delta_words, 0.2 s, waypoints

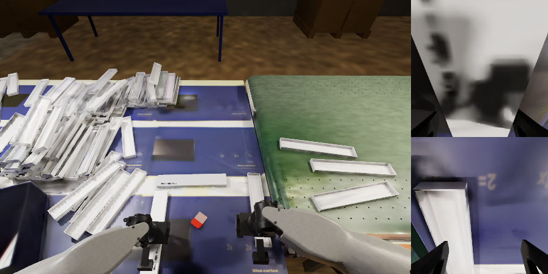R 155 720 250, 0 98 19, -100 0 3, 73. L -180 767 248, 0 97 25, -100 0 1, 71. Base. Camera 786, 0 73 69, 100 0 0

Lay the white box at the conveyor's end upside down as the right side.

R down 6 tipaway 0 close 1 L right 1 up 5 near 3 tipaway 0 open 1 B500500500
